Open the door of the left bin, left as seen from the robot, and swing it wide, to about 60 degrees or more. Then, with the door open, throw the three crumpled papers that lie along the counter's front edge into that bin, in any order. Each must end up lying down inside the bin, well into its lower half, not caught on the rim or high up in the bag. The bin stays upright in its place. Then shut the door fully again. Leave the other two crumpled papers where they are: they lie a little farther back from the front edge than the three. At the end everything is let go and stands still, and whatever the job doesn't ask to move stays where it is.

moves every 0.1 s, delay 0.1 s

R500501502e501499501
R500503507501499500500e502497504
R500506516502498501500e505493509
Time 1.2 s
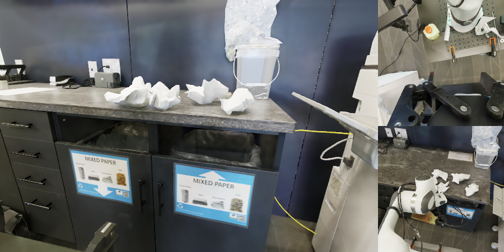C518 R463471304513595471411524538088e420404211

R500511527504497502500e508488515
R499516538505495503500e511484522
R497522548505494504500e515480530
R495527556506494505500e518476537
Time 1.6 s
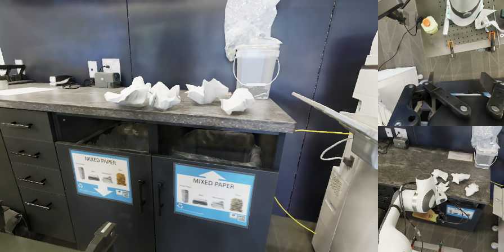C518 R464474313514596476409522536088e422401215

R493532563507493506500e520475544
R491536569508493507500e522474551
R489540573509493507500e523475557
R488544576509494508500e524477564
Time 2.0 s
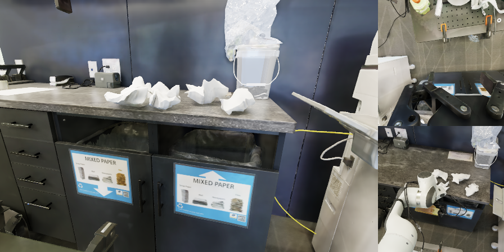C518 R462485332512598486406516531088e427395227

R486548578509494508500e525480570
R485553579510495508500e525483576
R484557579510495508500e524488581
R484562576510496507500e523494584
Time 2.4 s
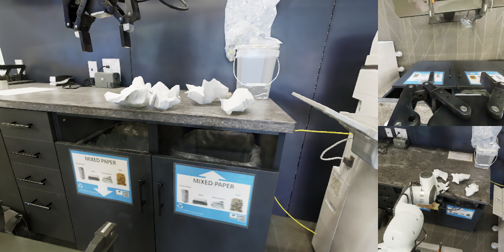C518 R458500353507600498404507527088e433390245

R484565573511497507500e521500587
R484568569511498506500e518507588
R485571564511498505500e515514588
R487573558511499504500e512520587
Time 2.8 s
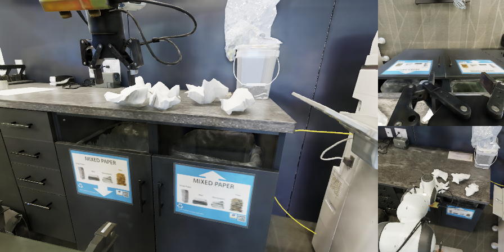C518 R454520372502599510403499525088e439391268

R488574551511499503500e509526585
R490574544511500501500e506532582
R493573537511500500500e503537578
R496571530511501498500e500541573
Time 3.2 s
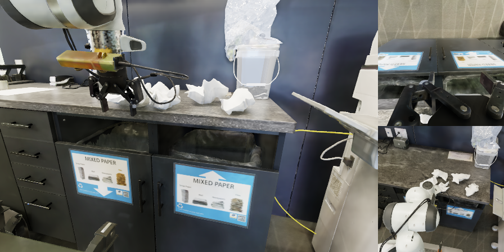C518 R449542384500598521403494524088e441398291

R498568524510501497500e498545567
R500564518510501496500e496547562
R501559513510501496500e494548555
R502554509510501496500e493547549
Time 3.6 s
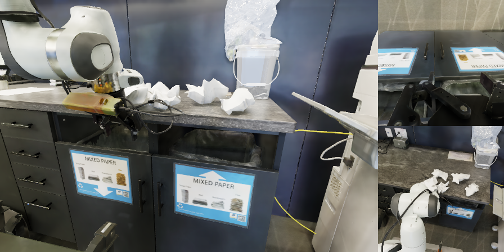C518 R448562388502595531403495523088e442410309

R504548505509502495500e492546543
R505542503508502495500e491544537
R505536501507501494500e491540531
R504530501507500495500e492535525
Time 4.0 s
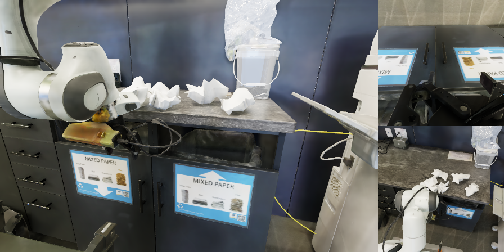C518 R448576386506593537403497525088e440422321

R505523500506499495500e493530520
R505517501505499496500e494523515
R505510503504500497500e495516509
R505504505503500497500e495509505
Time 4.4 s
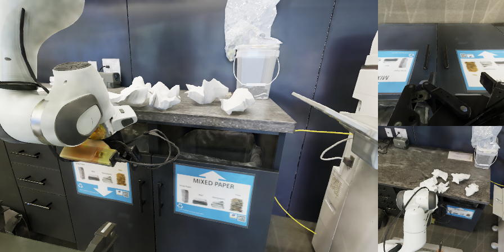C518 R448583384509591541403499524088e439430326

R505499506502500498500
R504497506502500498500
R504496506
R504497505
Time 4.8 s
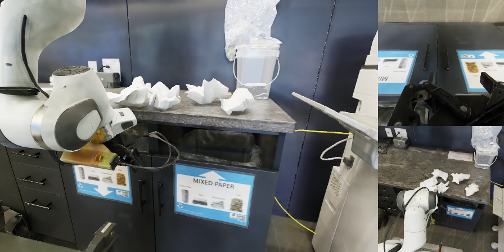C518 R448583385509591541403499524088e439431327

R504497504
R503498502
R502499501
hold
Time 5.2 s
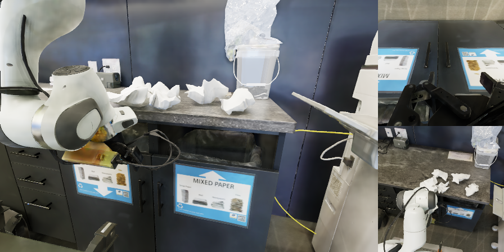C518 R449582386510590542403500524088e439431327

hold
hold
R502512508500500500487
R504524517500500500487
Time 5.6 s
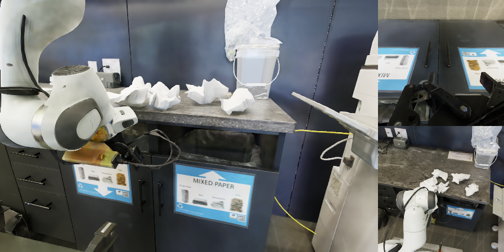C518 R450582386510590543403500524085e439432327

R506530520500500500491
R507538525499500500488
R508543527499500500488
R507540526499500501488
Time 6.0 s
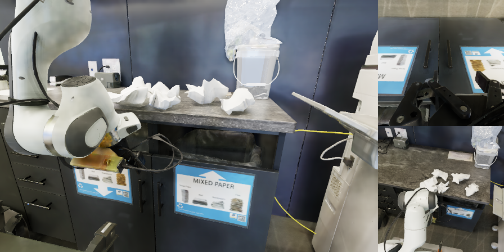C518 R452590392511589544403501524065e439440331

R506541526499500501484
R506539525498500501485
R506537523498500501489
R505530519
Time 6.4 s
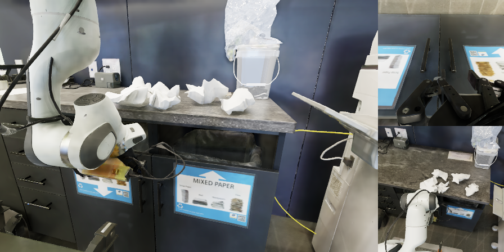C518 R453600399512589544403501524048e439450334

R504526516
R502523512
R502520510498499502500
R502518508497499502500
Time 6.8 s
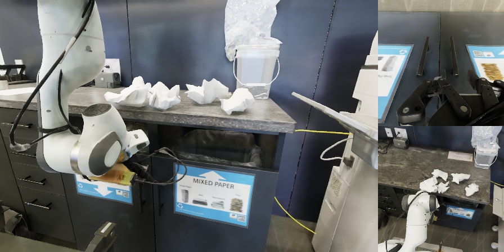C518 R454607403512589544403502524048e439457336

R502516506497500502500
R502515506497500502500
R502514505498500502500
R502514505498500502500
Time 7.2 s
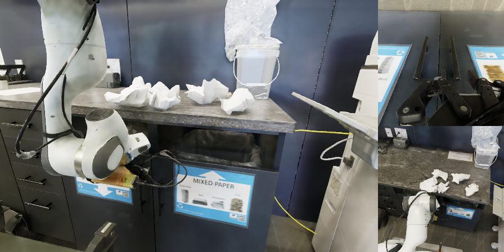C518 R455609405512589544403502524048e439460336

R502512503497500502500
R502510502497500502500
R502507501497500502500
R501505500497500502500
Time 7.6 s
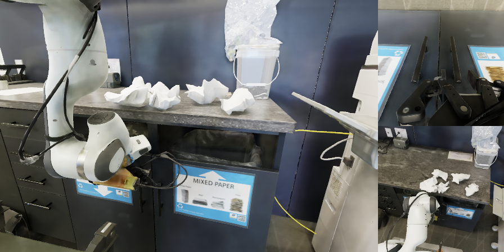C518 R455611406513589545403502524048e439462337

R501504499497500502500
R501504498497500502500
R501503499
hold
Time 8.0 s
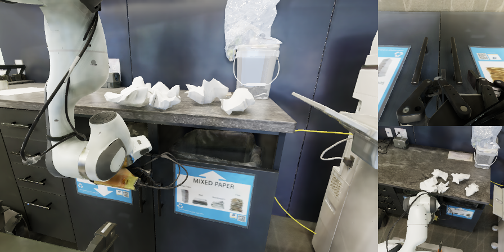C518 R456612406512590543403502524048e440463337

hold
R497500500
R496500500
R496499500
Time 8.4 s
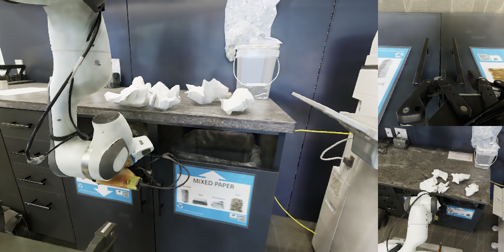C518 R456612406511590542403501524048e441463337

R498499500
hold
hold
hold
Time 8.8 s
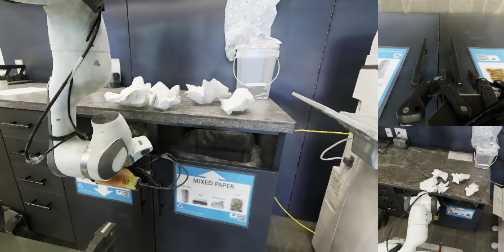C518 R455612406511590542403501524048e441463336

R501499499500500500460
R501499499500500500460
R500499500500500500460
R500499500500500500466
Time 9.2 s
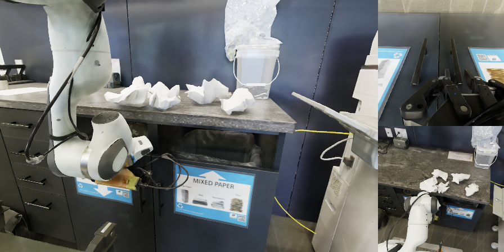C518 R455612406511590542403501524025e441463336

R500499500500500500475
R501499499500500500485
R502499499500501500487
R502499499500501500487
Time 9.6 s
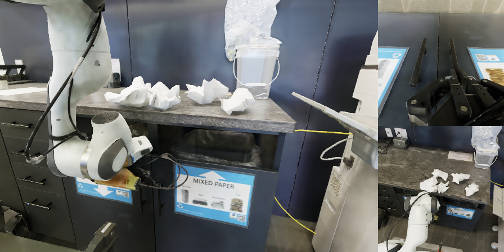C518 R455612406510590542403500524013e441462336

R502499499500501500487
R502499499
R502499499
R502499499
R502499499
R497499485498504501490
R492499470495508502490
R492499470495507501490
R488499461493509501490
R484499455491510501490
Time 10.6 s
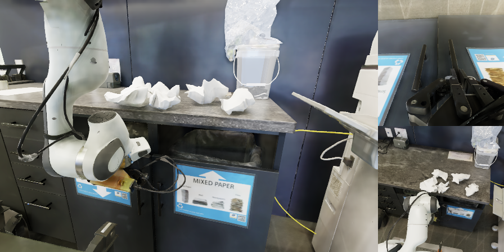C518 R452613399511592538405498531013e438460336

R481499450490511502490
R477499446488512503490
R475499444488512503490
R473499445488511503490
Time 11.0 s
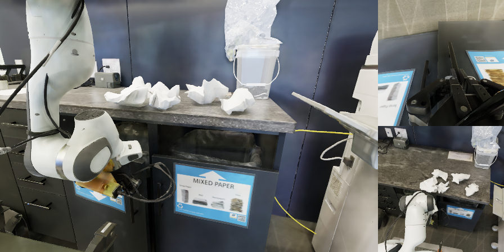C518 R447613387512595529410498543013e433455335

R470499446489511504490
R468499447489511504490
R469499450490510504490
R467499451492510502490
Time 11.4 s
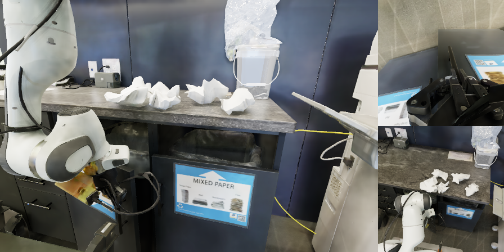C518 R440613376511597521415498553013e428452334

R465499452495511501490
R473499463496508500490
R482499475498504500490
R491499486
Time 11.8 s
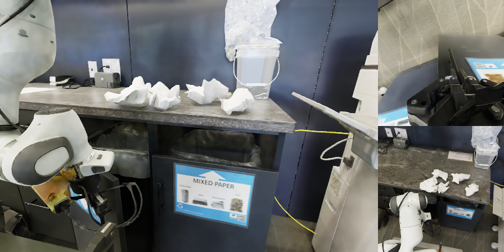C518 R431613365511598515421499562013e423449333

R497499493500499499524
R499499496500499499524
R499499496500499499523
R498499498500498499514
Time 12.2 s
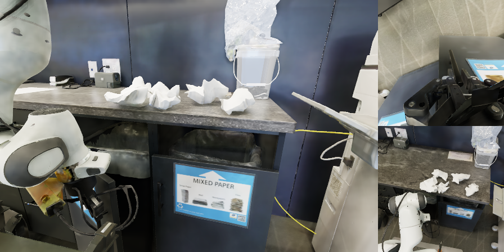C518 R432613364511598514422500562035e422449333

R497498500501498499505
R497498502
R498499502
hold
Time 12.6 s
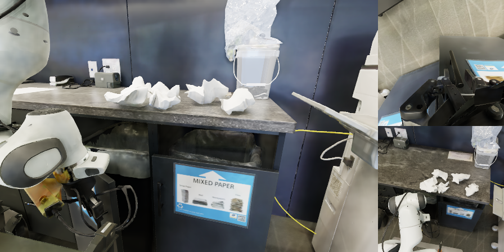C518 R431612364512598515421500561037e422449333

hold
hold
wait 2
R500477499501496499500
R499455497501492499500
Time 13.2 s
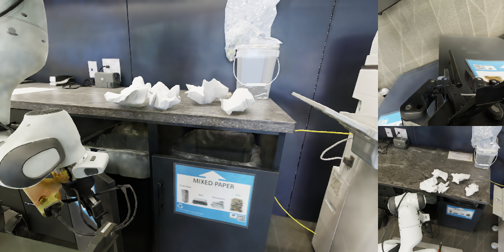C518 R431612364512598516420500560037e421446332

R497434496502489499500
R497420494502488499500
R499413495503484498500
R501412495504480498500
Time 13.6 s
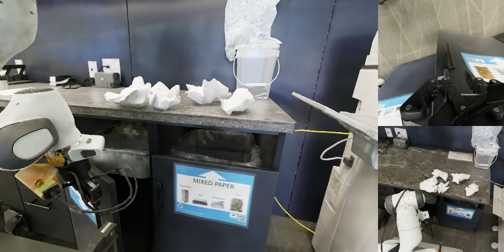C518 R430594366512597522414499550037e422433326

R510423504505478498495
R518435514505476498495
R527458524505480498487
R533477530504484499490
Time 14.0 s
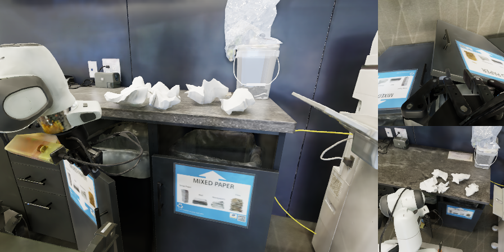C518 R433573370510595531405500530029e426418317

R534491534504487499494
R525499526502491500500
R522506531503491500489
R520512537504489500489
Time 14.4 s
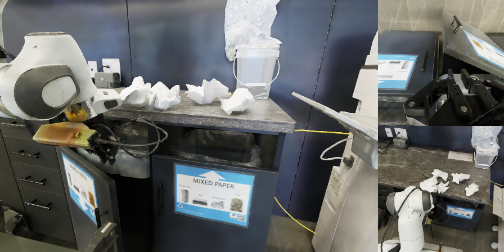C518 R443570377508593535402501520023e435416316

R521517542504488500489
R516532536503491501489
R509546528502494501492
R500556521500496501492
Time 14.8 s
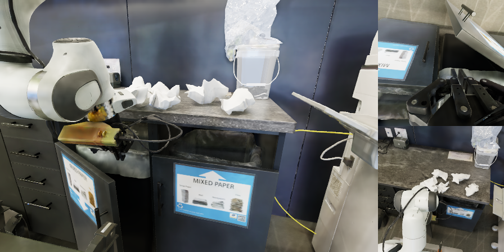C518 R449573384505593537401501512003e441420319

R495548516500497501500
R484542507500495501500
R476536499500493501500
R467525490500492501490
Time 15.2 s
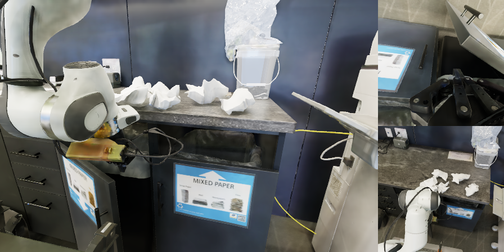C518 R445586384503593536400501508003e441430326

R461517484500491501497
R469511488500492501498
R466507487500491501500
R462505487500490501500
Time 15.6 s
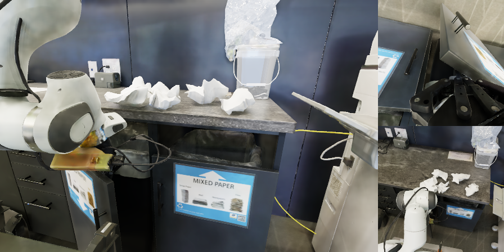C518 R434588380500593536400500500000e437432327

R458505487500489501500
R454505486500488501500
R451505486500488501500
R452505487500488500500
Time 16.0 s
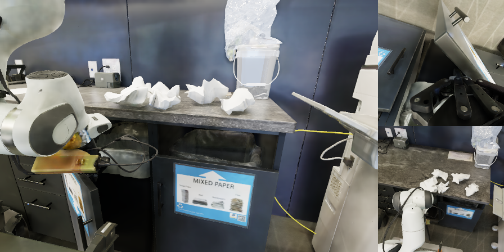C518 R423588377496593536401500490000e431432327

R452505488500488500500
R452505489500489500500
R454505490500489500500
R453505492501489500500
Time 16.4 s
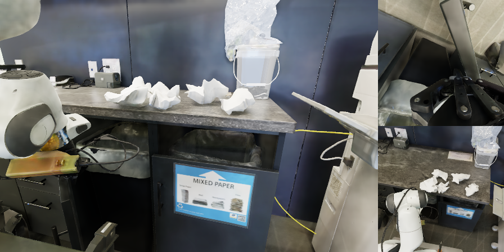C518 R408588374492593535403500478000e424432326

R453505494501489501500
R453505496501490501500
R452505499501490501500
R451506502502491501500
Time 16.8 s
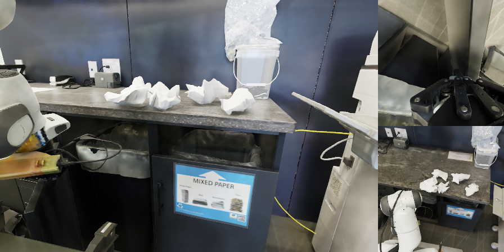C518 R395587371488593534406500467000e416432324

R453507503502491501500
R464509504501493501500
R469510504501494501500
R474510505500495500500
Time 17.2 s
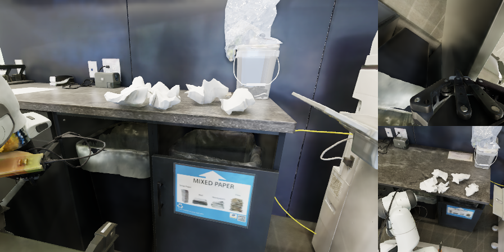C518 R383587371484592535409500459000e410432323

R477510506500496500500
R479510505500497500500
R481510505499497500500
R484510504
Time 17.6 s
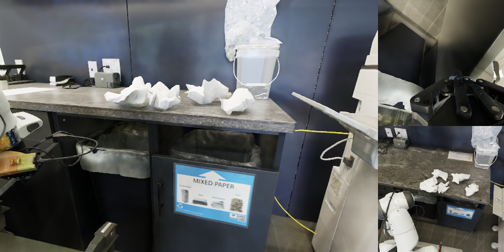C518 R377586371482592536410500455000e408433322

R485510504499498500500
R486510504499498500500
R486511503498497500500
R486511504
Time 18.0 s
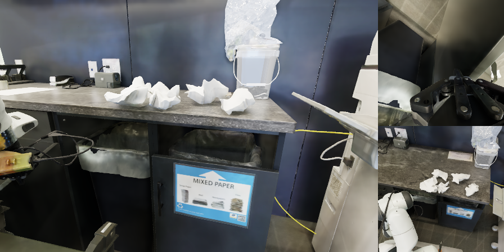C518 R374587371481591536412500453000e406434321

R489510504
R492510504
R494510503
R495510503
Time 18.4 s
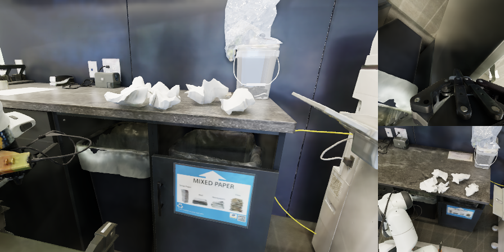C518 R373586371481591536412500452000e405434321

R496510503
R496510503
R496509503
R497507503
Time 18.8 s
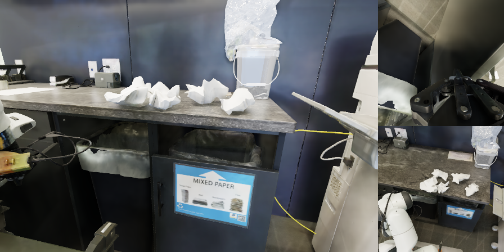C518 R372588372481592534412500452000e405435321

R498504502
hold
hold
hold
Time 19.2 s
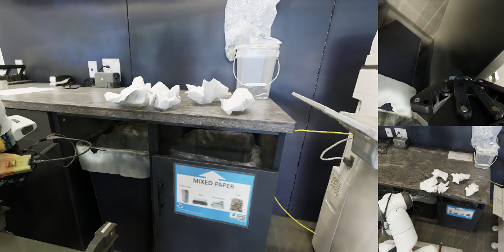C518 R371590372481592534412500452000e405436322

R500498499
R500498499
R500498499
R500498499
R500498499
R500498499
R500498499
R500498499
R500498499
R501498499
R501498499
R501498499
R501498499
R514480505505502502500
R527461512510505505500
R540449515514501505517
R549446513515496505517
